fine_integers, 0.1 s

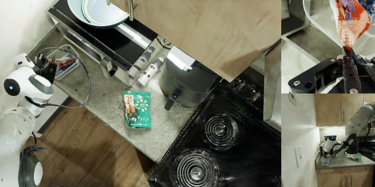R 786 136 134, 62 -1 -78, -75 28 -60, 1. Camera 336 -369 1373, 25 1 -97, 7 -100 0
78568,13584,13392,-15326,20449,-5463,85

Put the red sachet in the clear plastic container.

79319,14119,11688,-15092,20259,-5404,37
